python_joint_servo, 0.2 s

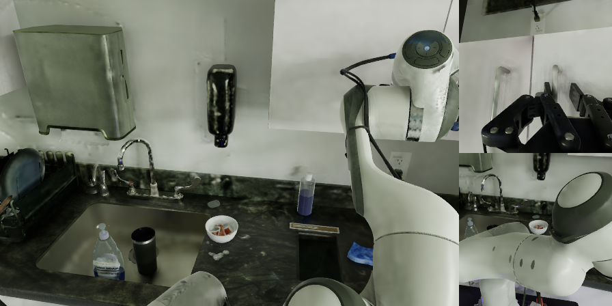R joints 53 -70 -58 -99 -69 123 6, 444 -519 566, 80 -33 -51, 37 93 -1, 32. Camera -404 -139 835, 89 7 -45, 7 -100 0
arm.servo_j([0.931, -1.223, -1.004, -1.726, -1.213, 2.145, 0.100])
arm.gripper.move(0.032)

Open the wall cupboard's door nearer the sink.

arm.servo_j([0.938, -1.213, -1.005, -1.700, -1.218, 2.147, 0.121])
arm.gripper.move(0.000)
